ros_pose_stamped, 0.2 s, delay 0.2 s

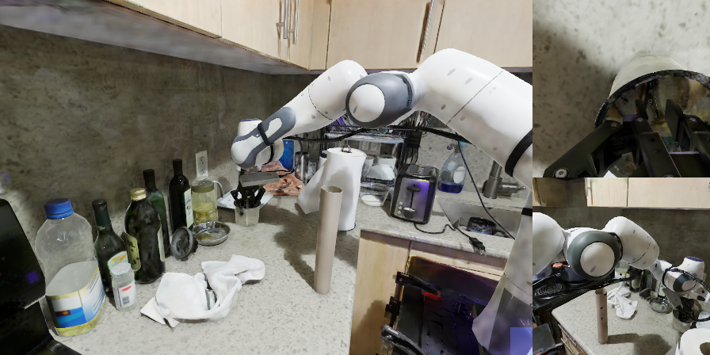R 751 -176 49, 5 -3 -100, 55 83 0, 24. Camera 221 561 486, 49 -81 -32, -85 -53 2
pose: {position: {x: 0.7510, y: -0.1764, z: 0.0492}, orientation: {x: 0.288, y: 0.957, z: -0.009, w: 0.027}}
gripper: {position: 0.0243}

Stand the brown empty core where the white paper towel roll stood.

pose: {position: {x: 0.7497, y: -0.1753, z: 0.0631}, orientation: {x: 0.284, y: 0.959, z: -0.009, w: 0.027}}
gripper: {position: 0.0238}
